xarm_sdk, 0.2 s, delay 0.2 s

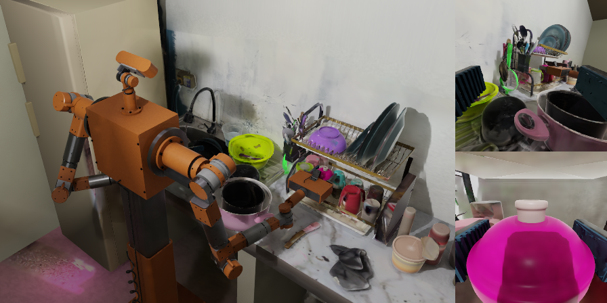R 627 -424 322, 100 -3 2, -3 -100 0, 76. L 350 30 366, 69 -70 18, -72 -68 13, 87. Camera -777 -1076 1451, 63 53 -56, 65 -76 0
right.set_servo_cartesian([627.2, -424.2, 321.8, 12.2, -88.8, 166.0])
right.set_gripper_position(738)
left.set_servo_cartesian([349.6, 30.3, 365.6, 35.6, -77.6, 98.2])
left.set_gripper_position(845)

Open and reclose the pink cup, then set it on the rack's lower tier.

right.set_servo_cartesian([627.3, -423.4, 314.6, 24.6, -89.1, 153.6])
right.set_gripper_position(356)
left.set_servo_cartesian([349.0, 29.9, 363.3, 36.0, -77.6, 98.0])
left.set_gripper_position(850)
